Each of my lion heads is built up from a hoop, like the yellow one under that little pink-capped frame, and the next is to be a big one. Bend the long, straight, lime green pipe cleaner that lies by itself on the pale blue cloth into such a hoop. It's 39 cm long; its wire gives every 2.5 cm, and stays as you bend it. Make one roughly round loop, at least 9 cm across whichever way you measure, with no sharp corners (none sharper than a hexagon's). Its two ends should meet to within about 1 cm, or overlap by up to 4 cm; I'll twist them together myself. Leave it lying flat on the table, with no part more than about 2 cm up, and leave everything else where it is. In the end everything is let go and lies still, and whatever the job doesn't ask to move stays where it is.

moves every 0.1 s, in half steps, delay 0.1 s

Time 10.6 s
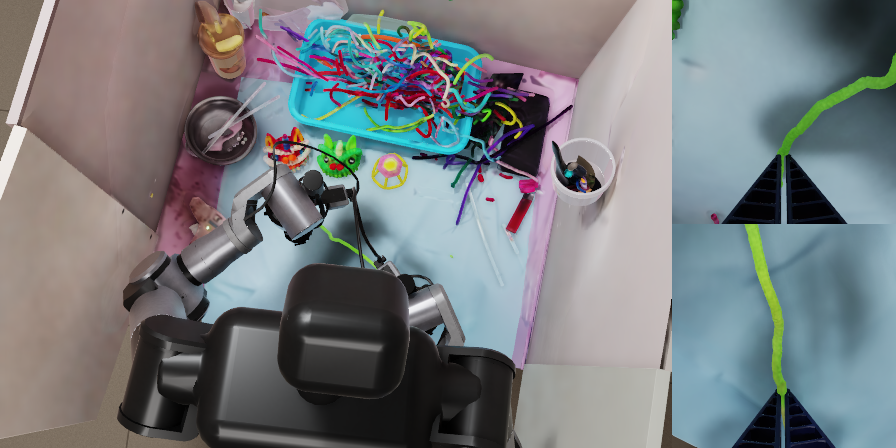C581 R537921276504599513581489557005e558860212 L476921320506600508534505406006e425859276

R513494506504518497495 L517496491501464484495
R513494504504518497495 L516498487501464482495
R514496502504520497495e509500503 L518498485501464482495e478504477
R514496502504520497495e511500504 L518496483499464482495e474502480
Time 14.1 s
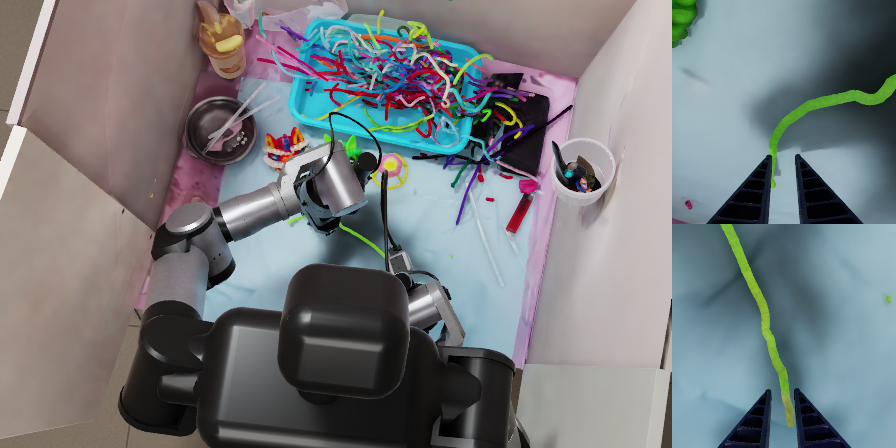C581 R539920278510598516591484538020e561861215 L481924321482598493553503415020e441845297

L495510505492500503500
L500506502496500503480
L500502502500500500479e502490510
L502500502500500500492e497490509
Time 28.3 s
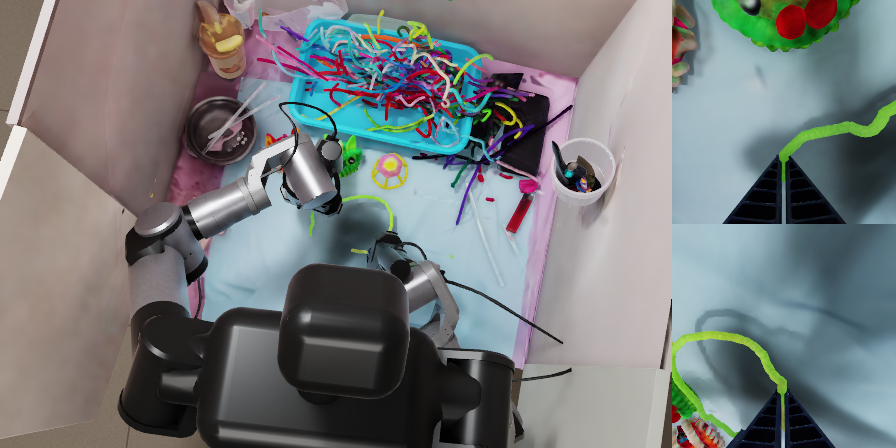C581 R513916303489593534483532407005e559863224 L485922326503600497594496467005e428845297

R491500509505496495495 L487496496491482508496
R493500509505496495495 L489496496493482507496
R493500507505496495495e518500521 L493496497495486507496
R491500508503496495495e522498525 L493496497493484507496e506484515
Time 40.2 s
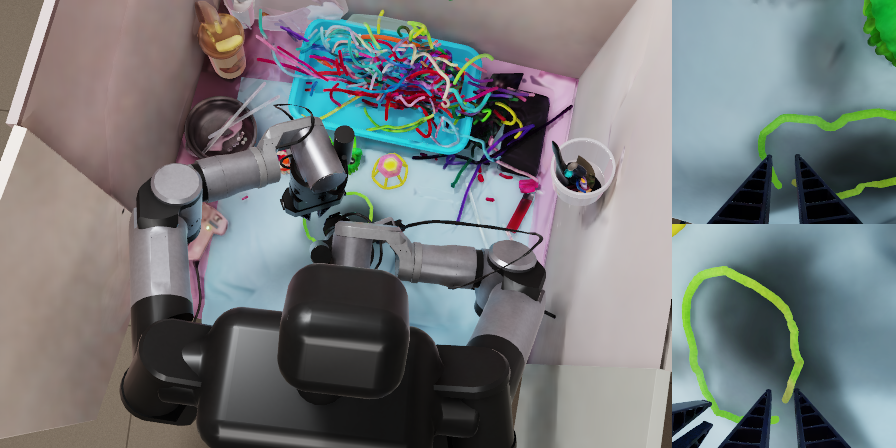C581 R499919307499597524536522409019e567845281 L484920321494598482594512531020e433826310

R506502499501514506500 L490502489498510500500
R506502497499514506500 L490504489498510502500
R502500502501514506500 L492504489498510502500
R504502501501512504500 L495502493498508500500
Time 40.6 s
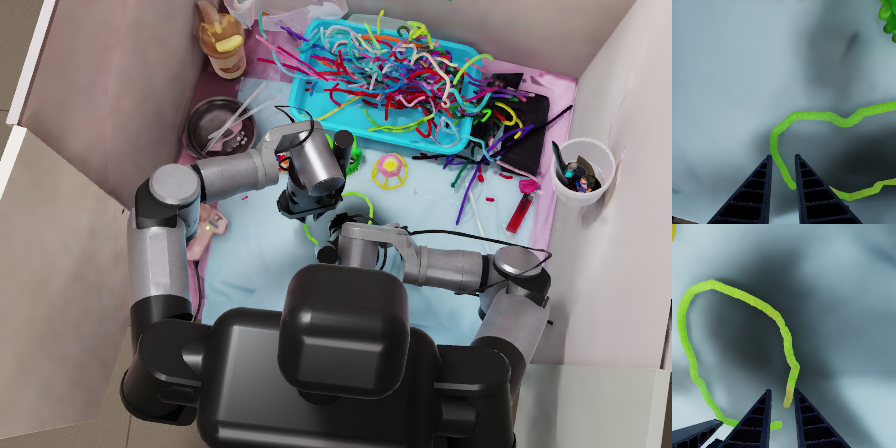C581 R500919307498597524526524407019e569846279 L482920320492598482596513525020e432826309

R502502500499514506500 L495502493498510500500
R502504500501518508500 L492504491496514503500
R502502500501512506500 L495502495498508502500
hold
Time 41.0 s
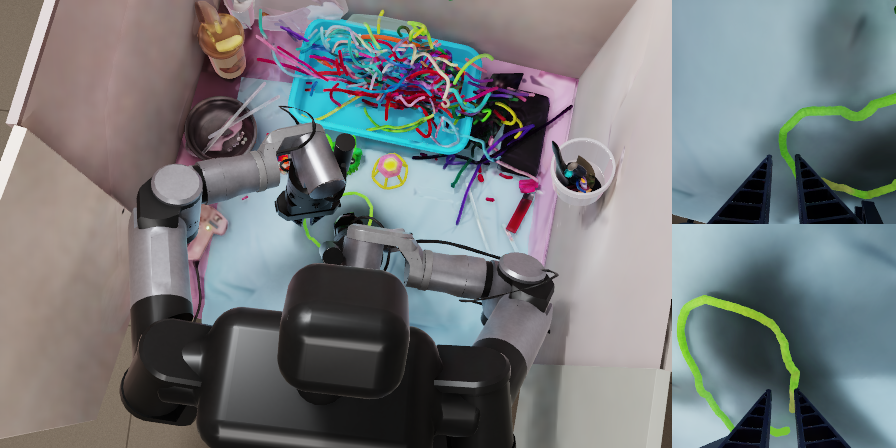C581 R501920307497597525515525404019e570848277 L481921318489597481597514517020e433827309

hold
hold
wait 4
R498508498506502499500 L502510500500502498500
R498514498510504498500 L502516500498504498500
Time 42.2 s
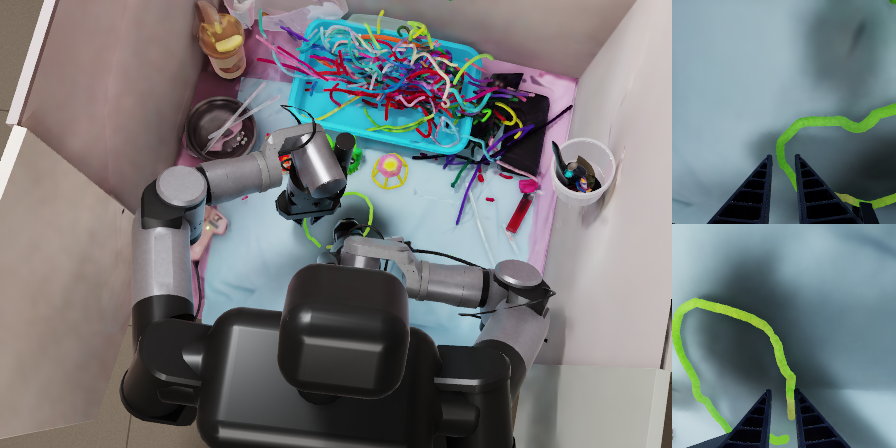C581 R501923308498595532511532406019e570850274 L481924319489598481598514515020e434828309

R497512496506504499500 L499514496498502500500
R498506498504502499480 L499510496498502500480
R499504496500500500480 L499506496498500500480
R502502500500500500492 L499504496500500500492
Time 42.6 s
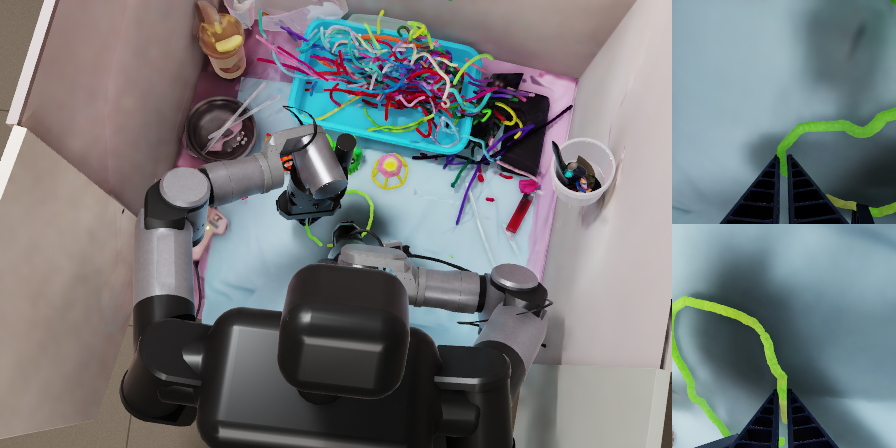C581 R500924307499594535509535407005e569851273 L481925319489597481598514514005e435829308

R502500500500500498496 L499502496500500500495
R502500500500500498496 L499502496498500500495
L498502498498500500495
R500498502501500504495 L500500498511500508495
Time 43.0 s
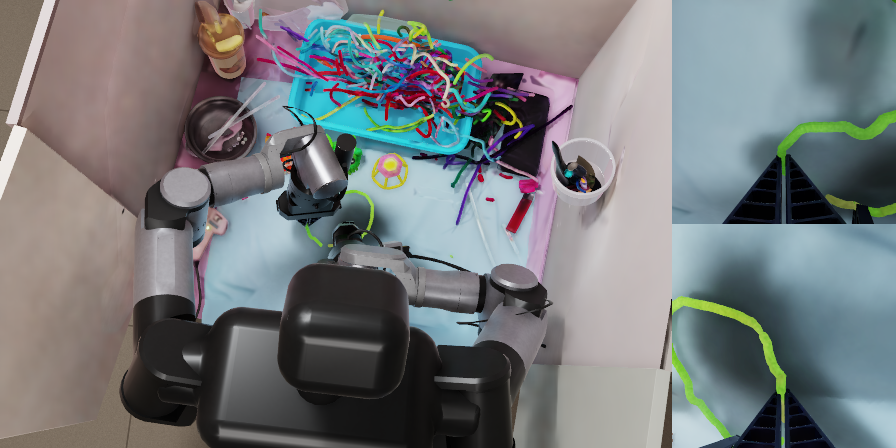C581 R500924307499594535509534407005e569851273 L481926319489597480598514514005e435829308

R498494500499500508495 L500498498525500516495
R500496498 L500498498518504511495
L500498498505504503495
hold
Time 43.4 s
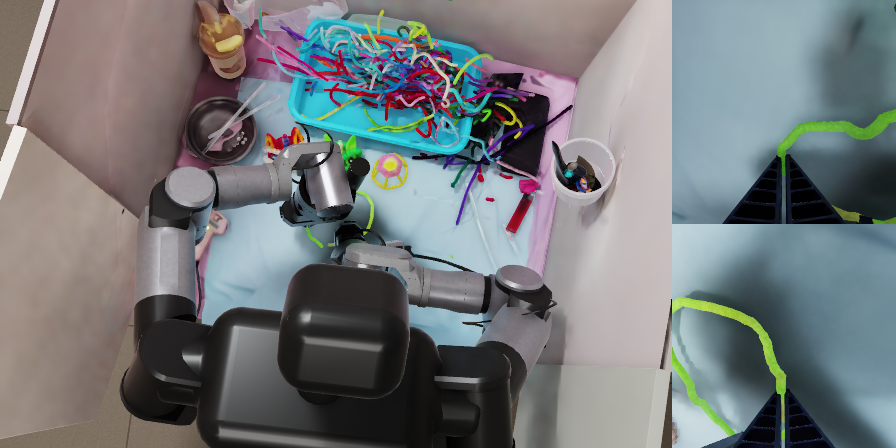C581 R500924307496594534508535407005e571851272 L481925318482598491597519516005e436828309

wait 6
R497500496 L500498500
R495498495 L500498502
R495498495500500500516 L502498502500500500516
R498500498500500500516 L500500500500500500516
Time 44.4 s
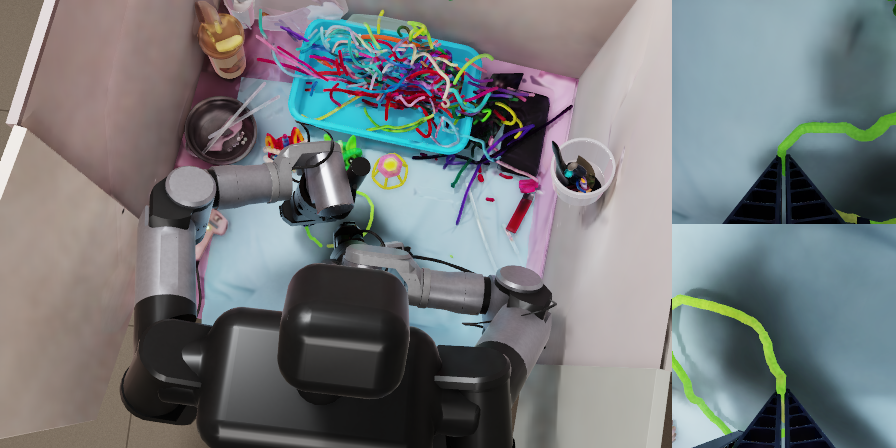C581 R500924307496594534508534406006e571851272 L481925319482598491597519515007e437828309

R500500500500500500512 L502500500500500498512
hold
hold
hold
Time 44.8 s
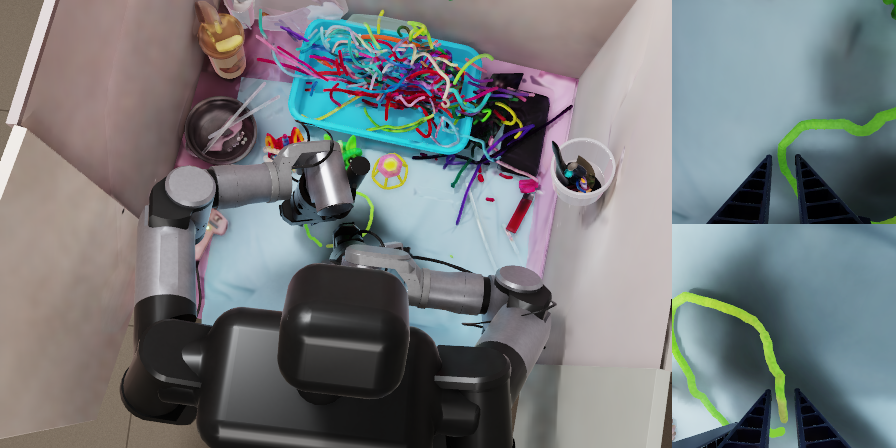C581 R499924307496594534508534406020e570851272 L481925319482598491597519515020e436827309

hold
R502478498498512500500 L500478498496498499500
R505454495496522501500 L498454500490496500500
R512442488494528503500 L495442509490496500500
R527444481492534503500 L494444513490496500500
R529458479492532503500 L491458509488498500500
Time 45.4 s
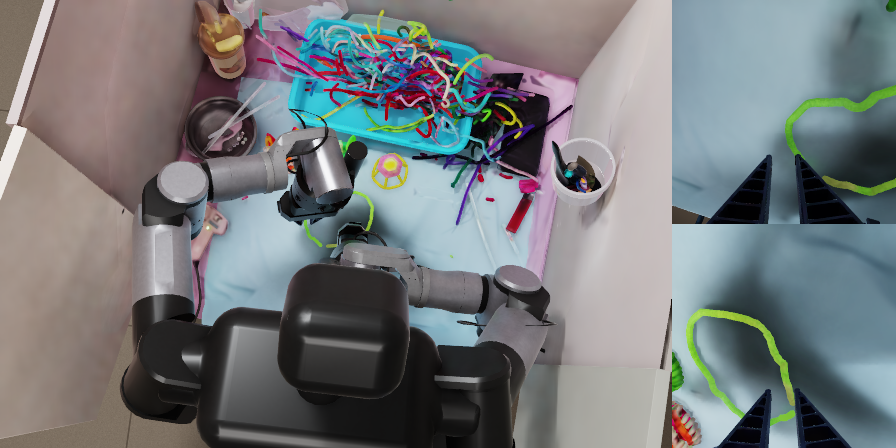C581 R503914304502595530488530405020e569852272 L480915318483597482597520516020e435824311

R525470482492530503500 L494468511488496500500
R515486490496516501500 L493484509494496499500
R502496498e501496506 L497494507
hold
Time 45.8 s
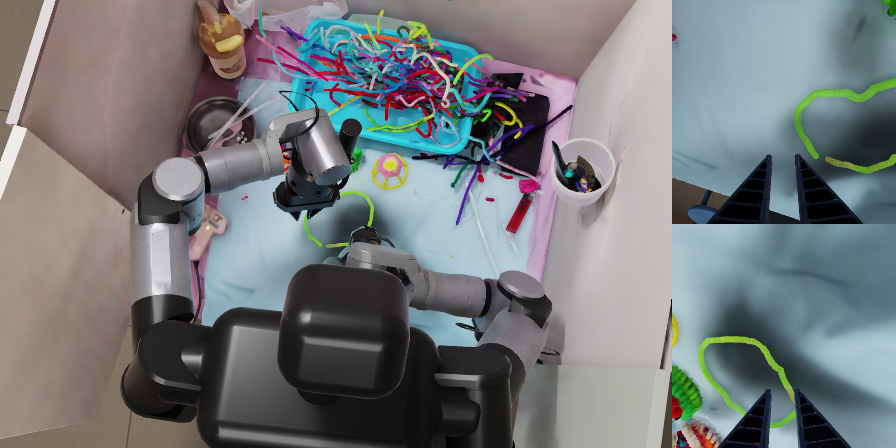C581 R507910302505596527476527407020e570853270 L479911320484596477597520517020e434822311

hold
hold
hold
hold
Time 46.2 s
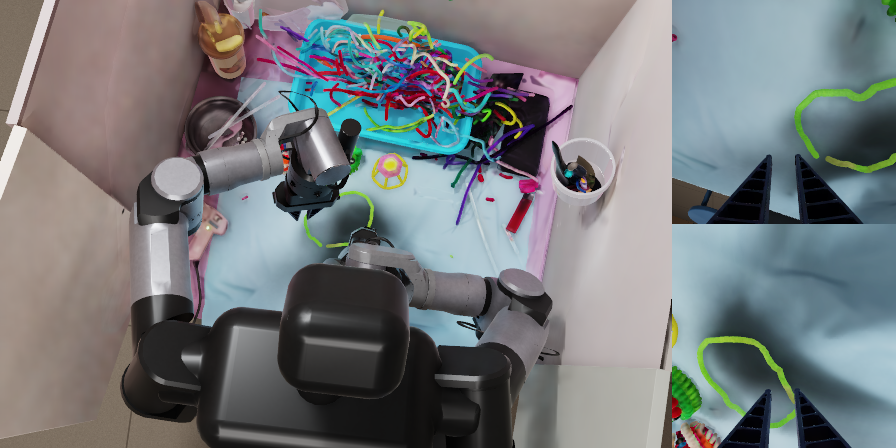C581 R507910301505596527476527407020e570852271 L479911320484596477597520517020e434822311

hold
hold
hold
hold
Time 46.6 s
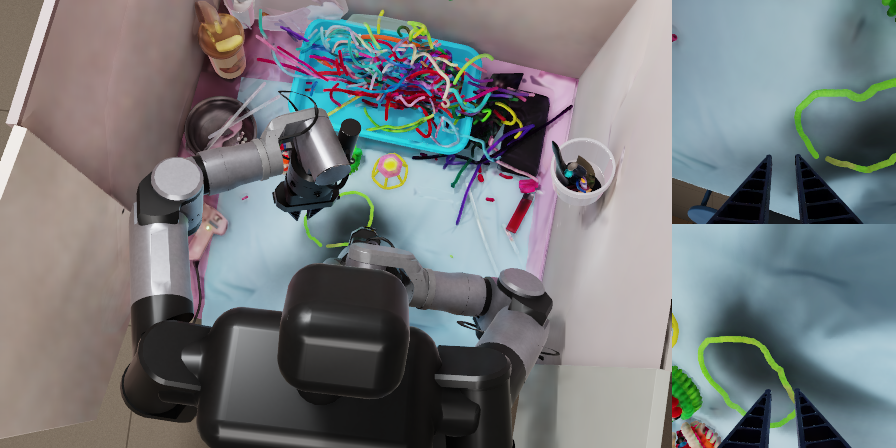C581 R507910302505596527476527407020e570852271 L479911320484596477597520517020e434822311

hold
hold
hold
hold
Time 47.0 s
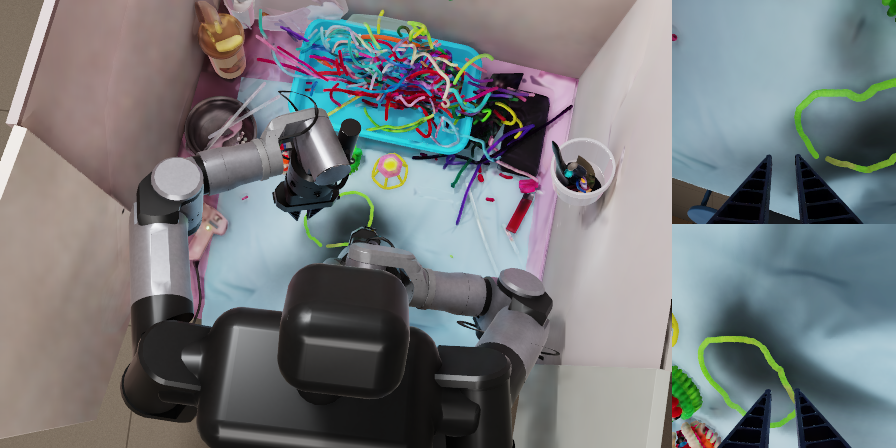C581 R507910302505596527476527407020e570852271 L479911320484596477597520517020e434822311

hold
hold
hold
hold
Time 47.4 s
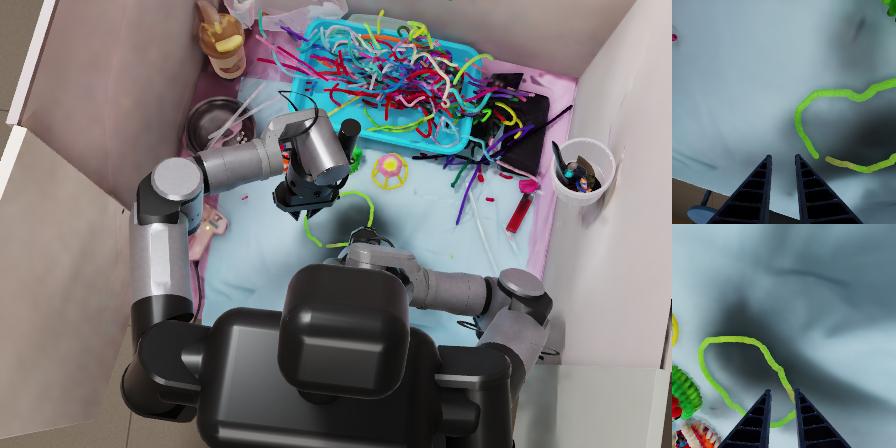C581 R507910302505596527476527407020e570852271 L479911320484596477597520517020e434822311

done
